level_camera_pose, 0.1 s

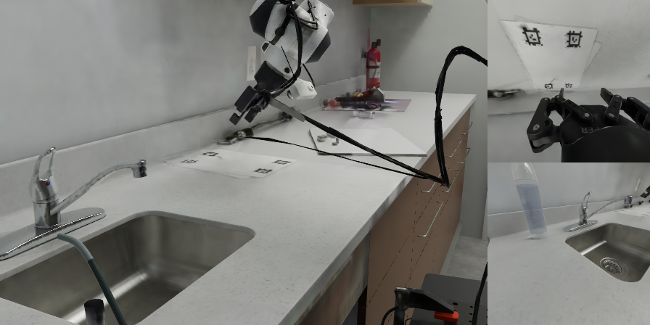R -11 211 1282, -56 81 16, -40 -9 -91, 88. Camera 336, 0 24 97, 100 1 0
R497553570444581516460491409088

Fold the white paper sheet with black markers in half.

R506560591441575528455498411088
